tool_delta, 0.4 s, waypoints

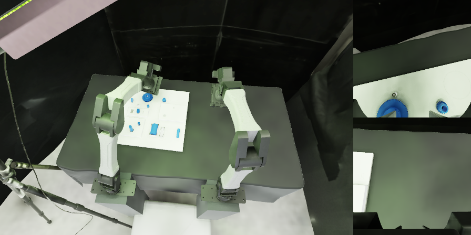R 203 781 537, 3 86 50, 100 0 -6, 32. L -126 865 687, 23 79 57, 94 -1 -35, 52. Camera 932, 1 86 52, 100 -1 0

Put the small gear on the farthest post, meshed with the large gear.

R500500500500500500501 L508553494503492498499
